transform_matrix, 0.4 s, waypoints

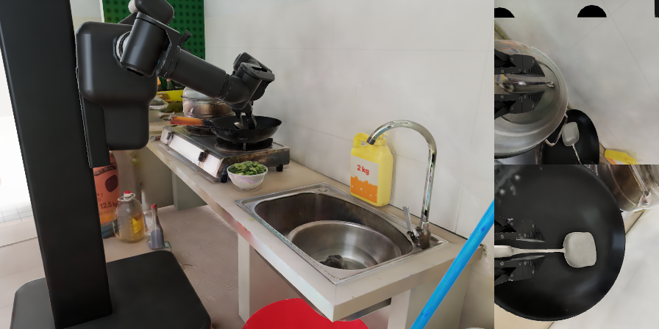R 478 167 363, 31 40 -86, 78 -62 -1, 28. L 449 556 570, 75 -27 -60, -54 -77 -33, 26. Camera -194 -1249 709, 41 86 -30, 90 -43 0
right matrix: 0.541 0.782 0.309 0.478 0.670 -0.623 0.403 0.167 0.508 -0.011 -0.861 0.363; gripper: 0.028
left matrix: 0.377 -0.540 0.752 0.449 -0.573 -0.774 -0.269 0.556 0.728 -0.330 -0.602 0.570; gripper: 0.026

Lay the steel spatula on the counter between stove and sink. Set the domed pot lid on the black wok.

right matrix: 0.541 0.780 0.315 0.481 0.672 -0.626 0.396 0.165 0.506 -0.003 -0.863 0.360; gripper: 0.000
left matrix: 0.383 -0.537 0.751 0.451 -0.571 -0.777 -0.264 0.555 0.726 -0.328 -0.605 0.568; gripper: 0.000
